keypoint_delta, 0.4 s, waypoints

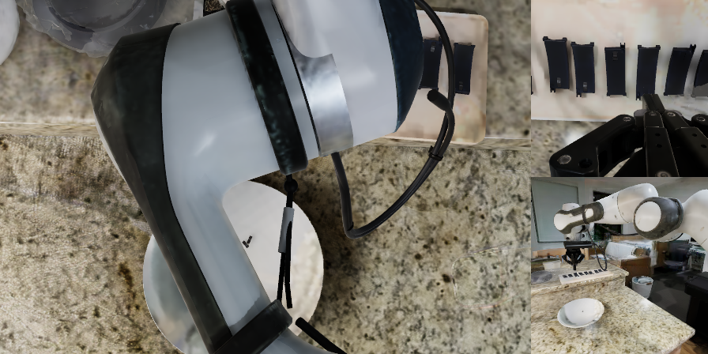R 6 632 219, 3 99 11, -100 2 6, 2. Camera 803, -1 99 12, 100 1 0

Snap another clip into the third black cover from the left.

R504507501490500496499499496
